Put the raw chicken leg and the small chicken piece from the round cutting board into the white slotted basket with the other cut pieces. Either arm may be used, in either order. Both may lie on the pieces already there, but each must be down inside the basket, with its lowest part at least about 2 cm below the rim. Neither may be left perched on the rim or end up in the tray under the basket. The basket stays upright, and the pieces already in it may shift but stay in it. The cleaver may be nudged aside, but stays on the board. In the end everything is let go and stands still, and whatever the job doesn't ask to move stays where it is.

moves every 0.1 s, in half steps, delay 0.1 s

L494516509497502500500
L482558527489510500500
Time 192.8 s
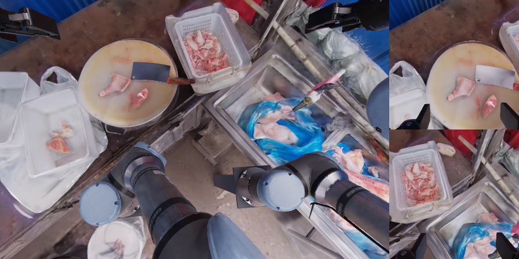C575 R575584332497587549600500506087 L414585324497588548600499507088

L468626555476520502500
L462704581462532505500
L471778598449542509500
L484736579458536509500
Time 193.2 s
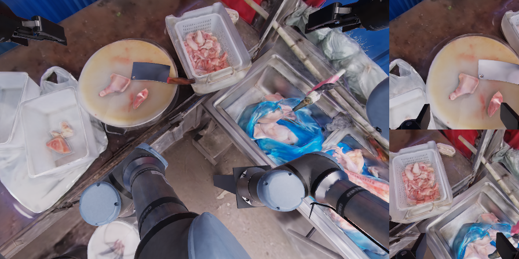C575 R575584332497587549600500506087 L410602331500593538600500498088

L508774572453542513500
L515704548466532509500
L534738539460538512500
L548754525459542513500
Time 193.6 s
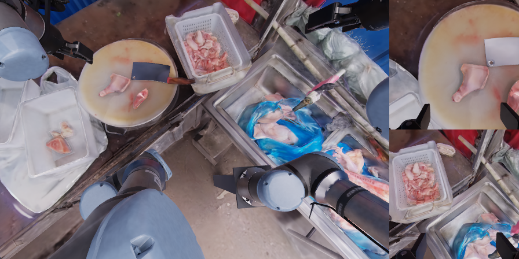C575 R575584332497587549600500506087 L410632339501598521598503482088

L544704515466534512500
L548696502468534513500
L541652495476526510500
L530608496483520509500
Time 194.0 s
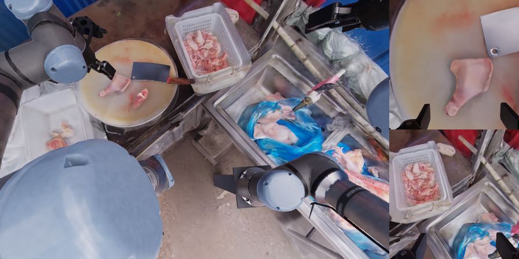C575 R575584332497587549600500506087 L415657341498600506594504467088

L518568496489512506500
L511538497494506503500
L506518497
L503510497
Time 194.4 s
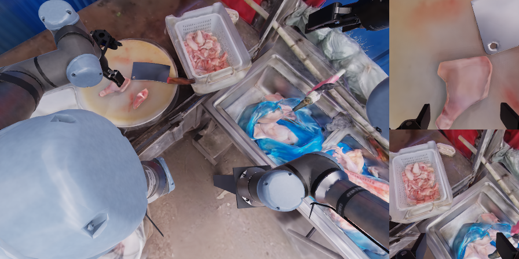C575 R575584332497587549600500506087 L418665341496600502592505462088

L501504499
hold
hold
hold
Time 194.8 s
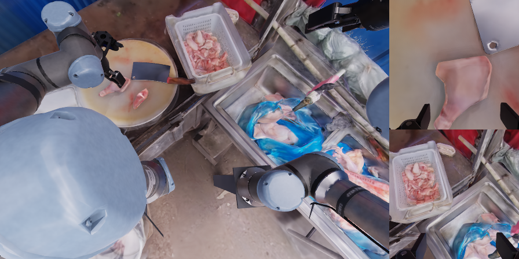C575 R575584332497587549600500506087 L418666340496600502592505462088

hold
L501510501
L503520506
L503530506500496500500
L503536506
L504540504
L503540503
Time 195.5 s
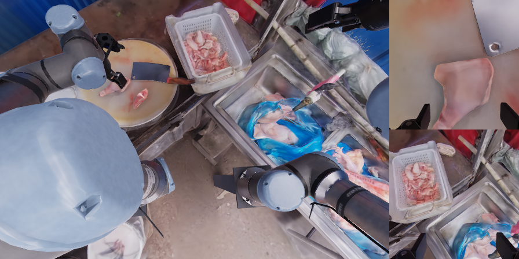C575 R575584332497587549600500506087 L418669341496600502593505463088

L501542501
L500542500
L500536500
L500532500
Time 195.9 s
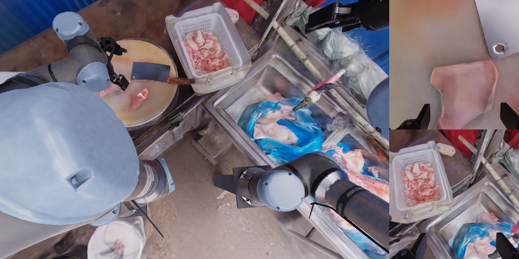C575 R575584332497587549600500506087 L418674341496600502593505463088

L500524500
L500516500
L500510500500500500460
L500506500500500500460
